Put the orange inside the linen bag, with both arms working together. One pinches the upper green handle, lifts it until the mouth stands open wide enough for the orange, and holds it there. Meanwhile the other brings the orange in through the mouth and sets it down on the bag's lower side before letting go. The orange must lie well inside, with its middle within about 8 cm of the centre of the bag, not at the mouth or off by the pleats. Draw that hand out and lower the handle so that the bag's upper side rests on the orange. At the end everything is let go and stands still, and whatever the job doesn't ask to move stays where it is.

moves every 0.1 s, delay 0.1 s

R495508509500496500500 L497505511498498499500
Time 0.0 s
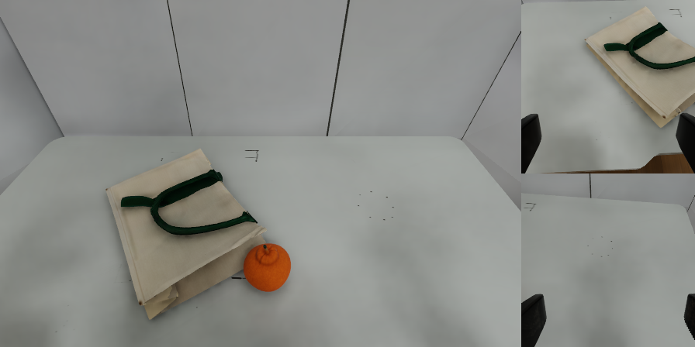C544 R574559279496551586600497506100 L423560275504557582600501494100

R490515517500493501500 L494510523496496498500
R483522525500490501500 L493515534495493497489
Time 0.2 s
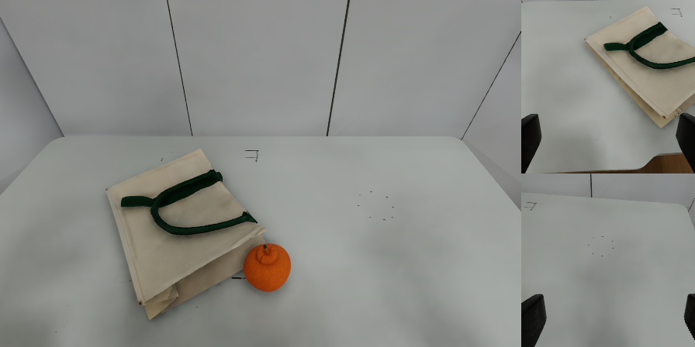C544 R573560280495551586600497508100 L422561277504558581600500494100

R480524528501489501500 L492516540494491496489
R481520526501489501500 L494513536495492497494
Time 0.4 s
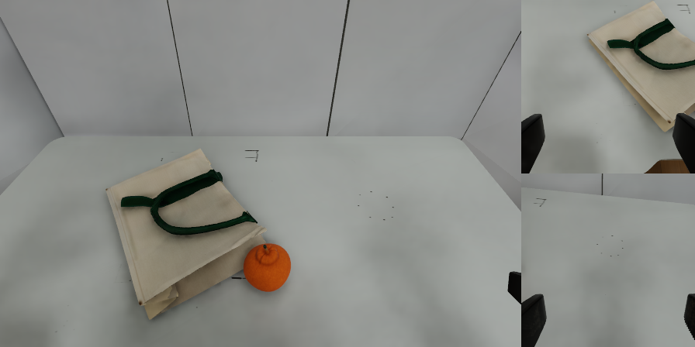C544 R570564284489552585599498514100 L421563282502561579600499498092

R478519525501489501500 L496514537495492497491
R476520524501489501500 L499515539495492497491
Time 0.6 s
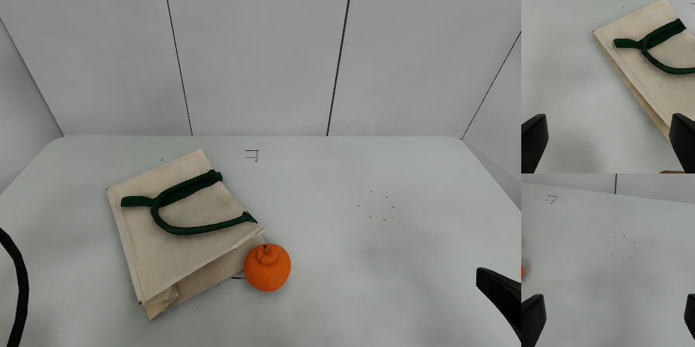C544 R567568288483552584598499521100 L420566288500564576600497503087

R475522525501489500500 L500517541494491496495
R471522523501488501500 L503518541494490497491
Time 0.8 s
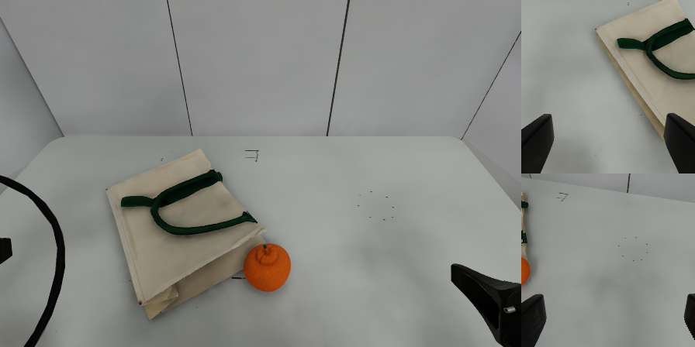C544 R563572291478552582596499526100 L420569294498568574600495507081

R469521522502488501500 L506518541494490497491
R469521521502489501500 L508518540494490497495
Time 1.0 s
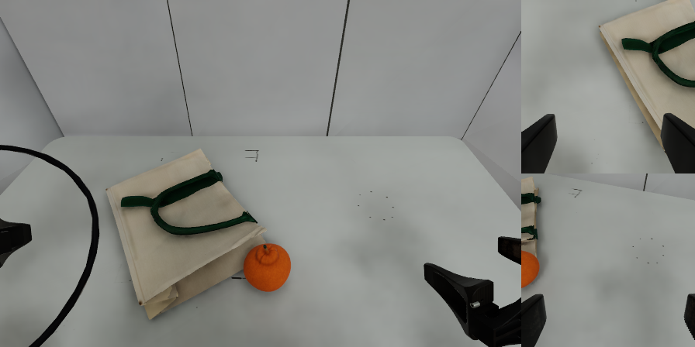C544 R558576295471552580594500534100 L421572300495571570599495513075

R467520519502490501500 L512516540494490497490
R466520518502490501500 L517514541495490497490
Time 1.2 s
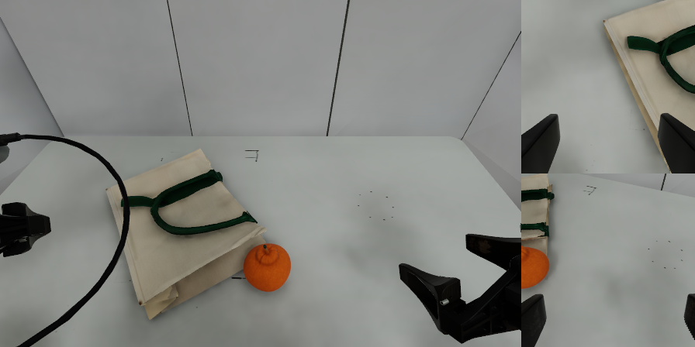C544 R554580297467552578592501539100 L421576304492574567598495517072

R465519517503490502500 L519513540495490497495
R464519514503490502500 L522514538494490497490
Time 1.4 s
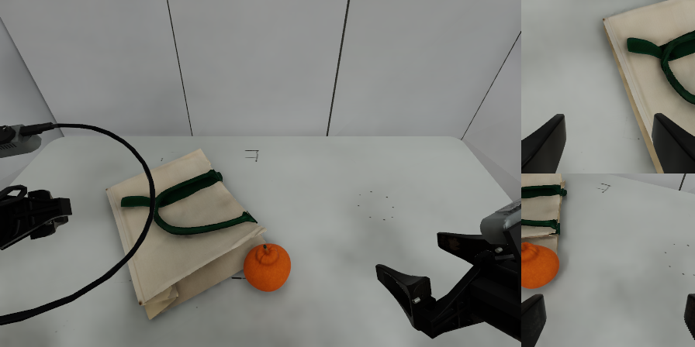C544 R547584300461552576589501546100 L424579312489578562597495524063

R462518511502489503500 L525515535494490497491
R461518509502488502500 L527516533493490498495
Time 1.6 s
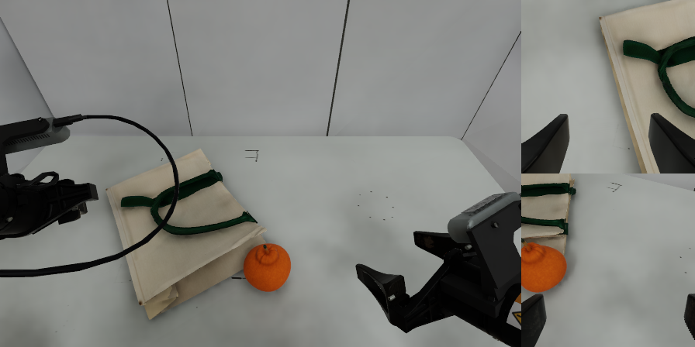C544 R543587302458552575588502548100 L426582316487580559596495529058

R460518506502488502500 L528515529492489499490
R458517505502488502500 L530515525492489499491
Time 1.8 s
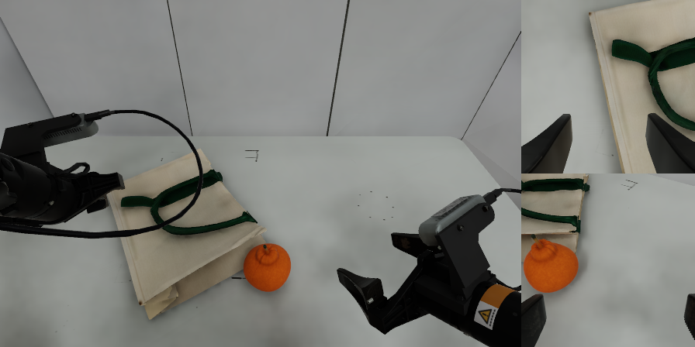C544 R536592304453552571584502555100 L433586323485583553594495534052

R460514505502489502500 L528515521492490500500
R471508505502493502500 L520511513494492499500
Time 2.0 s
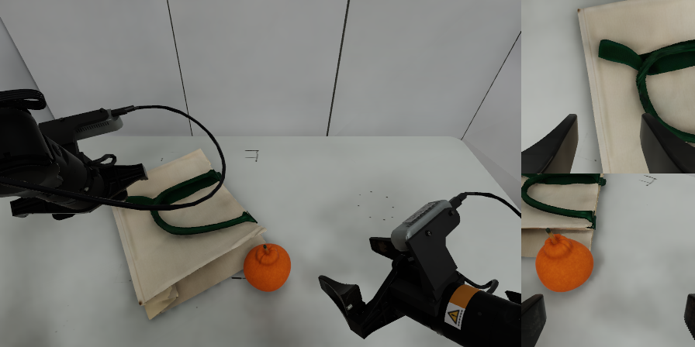C544 R530596304448553567580502560100 L438588328483585549592496539045

R475507502501494502500 L518509509495493500491
R477508500501494502500 L517507506495493500491
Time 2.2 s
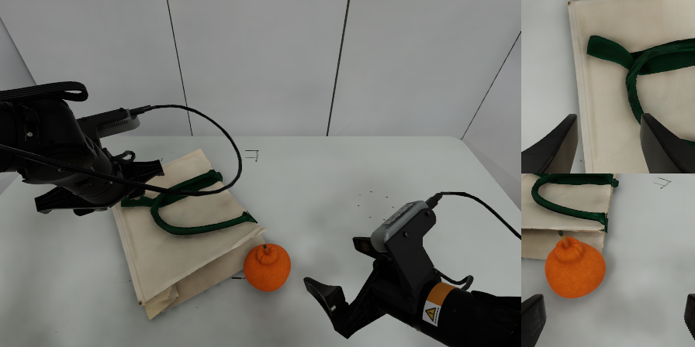C544 R526598305445552566577502563100 L442590330482587546591497542043

R479508500501495502500 L517507506495493500495
R482506501501496502500 L515506504496494500500
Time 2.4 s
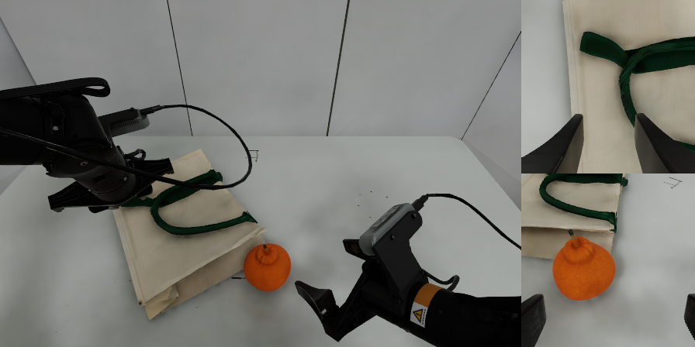C544 R522599305443552564575502566100 L444591332480588543590498544037

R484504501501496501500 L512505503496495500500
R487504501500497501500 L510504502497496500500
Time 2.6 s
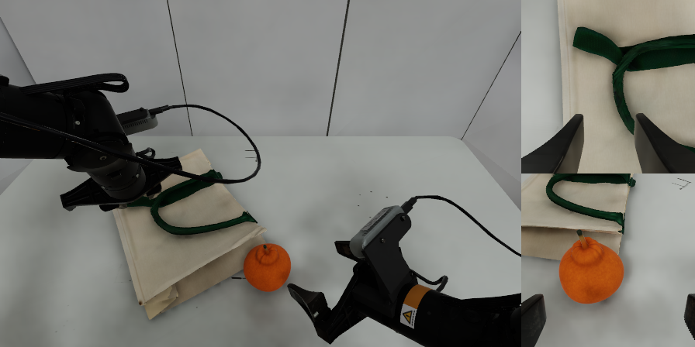C544 R520601305441551563574502567100 L447592333479589541589499547037

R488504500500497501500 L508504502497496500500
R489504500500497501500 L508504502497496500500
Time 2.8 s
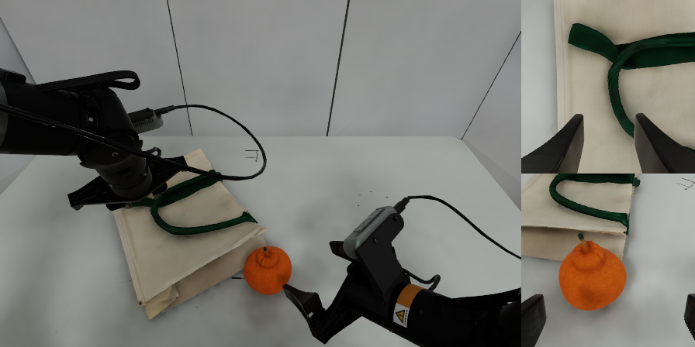C544 R518601305441551562573502568100 L449593333479589540588500548037

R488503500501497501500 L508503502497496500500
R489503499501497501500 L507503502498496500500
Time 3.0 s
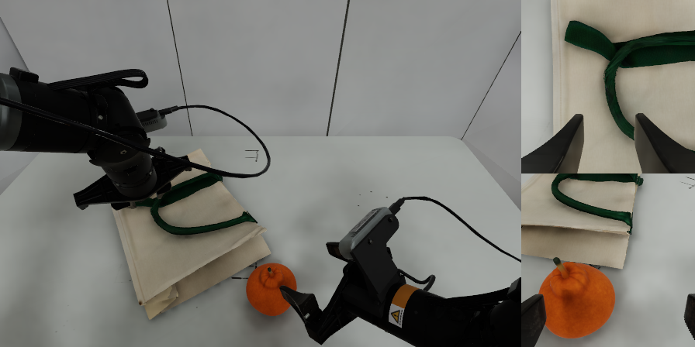C544 R517602305440551561573503569100 L450593334478590538587500549037

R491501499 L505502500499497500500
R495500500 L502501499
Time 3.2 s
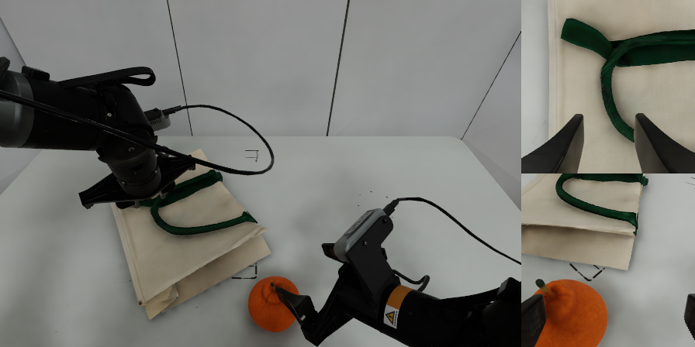C544 R516603305439551561572503570100 L451594334478590538587501550037

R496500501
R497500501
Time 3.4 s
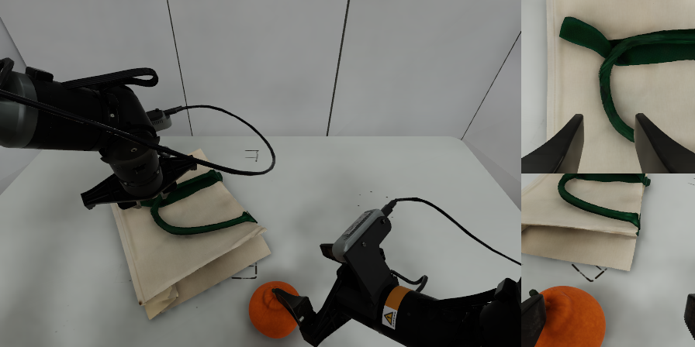C544 R515603304439551560571503570100 L451594334478590537587500550037

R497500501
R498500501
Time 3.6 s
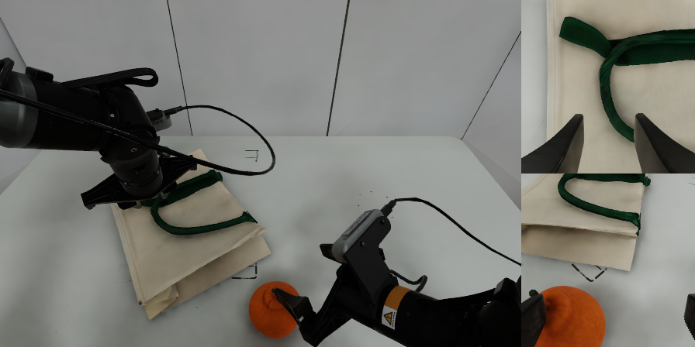C544 R515603305439551560571503570100 L451594334478590537587500550037

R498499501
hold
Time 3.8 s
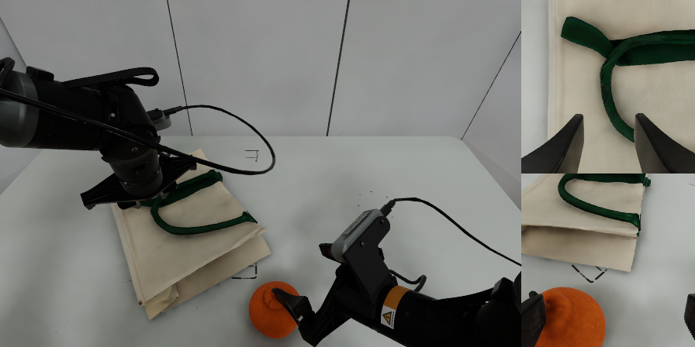C544 R515603305439551560571503570100 L451594334477590537586501551037

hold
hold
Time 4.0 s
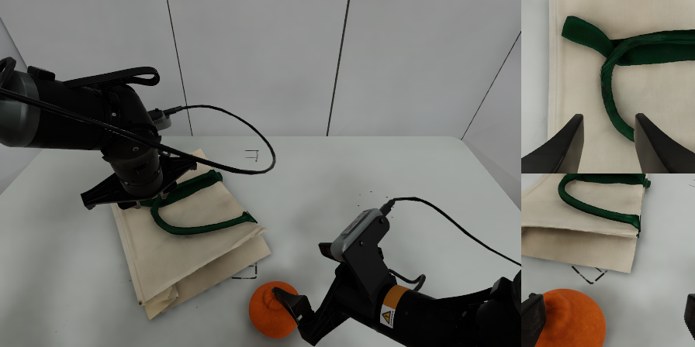C544 R515603305438550561571503570100 L451594334477590537586501551037

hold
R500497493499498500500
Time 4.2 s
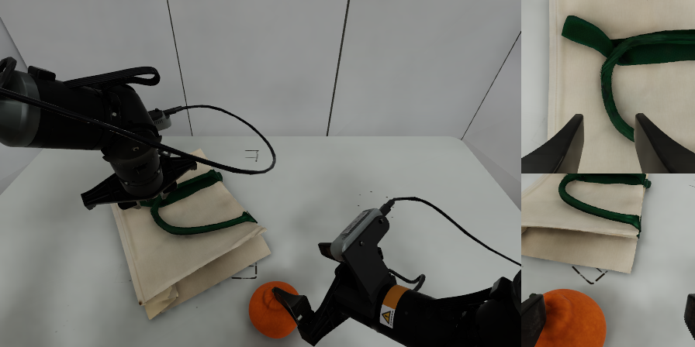C544 R515603305438550560571503570100 L451594334477590537586501551037

R500494487498496499500
R502491478497494497500
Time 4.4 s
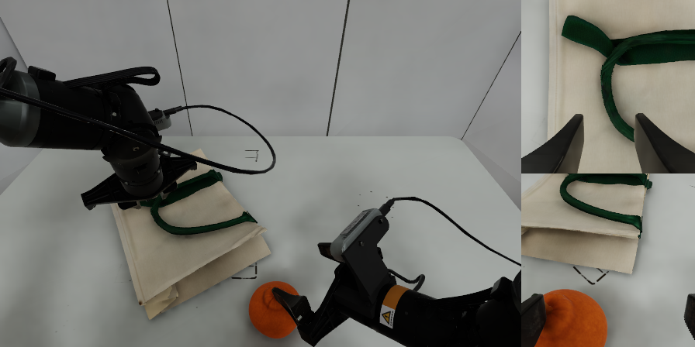C544 R514602304437550560570503571100 L451594334477590537586501551037

R504493472496493496500
R505497475497494496500
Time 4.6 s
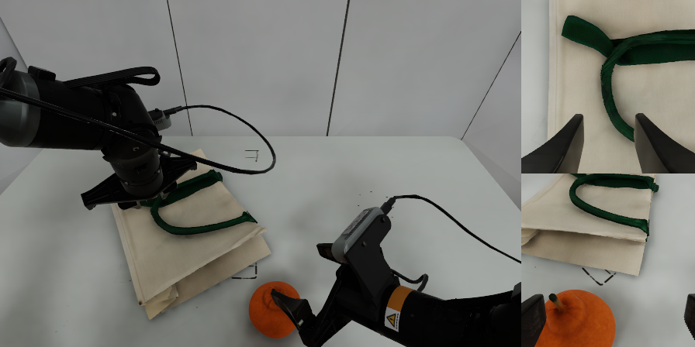C544 R514600301436551557568504573100 L451594334477590537586501551037

R504502478497495496500
R504503481497496497500
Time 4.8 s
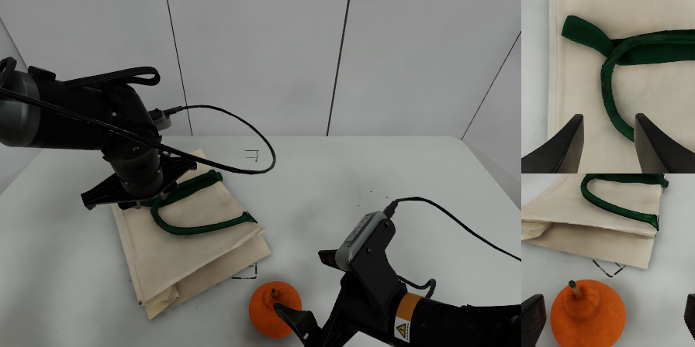C544 R514599298435553554566504575100 L451594334477590537586501551037

R504504483497496497500
R505504486498497497500
